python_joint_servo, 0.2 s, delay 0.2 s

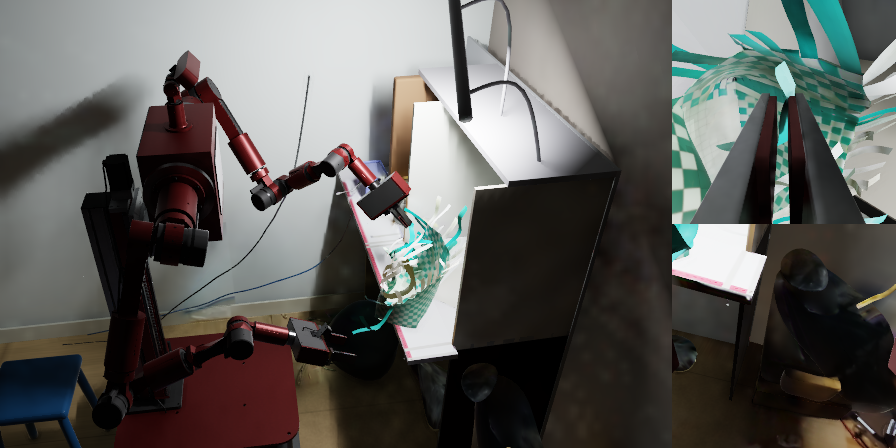R joints 74 -67 -81 -126 17 44 -8, 389 -418 114, 92 0 -39, 11 -96 27, 92. L joints -120 -115 131 -89 8 81 -107, 641 -4 206, 62 -41 -67, 60 -31 74, 5. Camera 208 -1553 1291, 11 82 -56, 99 -14 0
right.servo_j([1.292, -1.165, -1.412, -2.199, 0.299, 0.764, -0.132])
right.gripper.move(0.092)
left.servo_j([-2.100, -2.006, 2.293, -1.555, 0.133, 1.418, -1.862])
left.gripper.move(0.005)

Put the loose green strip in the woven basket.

right.servo_j([1.294, -1.171, -1.414, -2.203, 0.295, 0.768, -0.133])
left.servo_j([-2.072, -1.991, 2.292, -1.536, 0.083, 1.333, -1.821])
left.gripper.move(0.000)
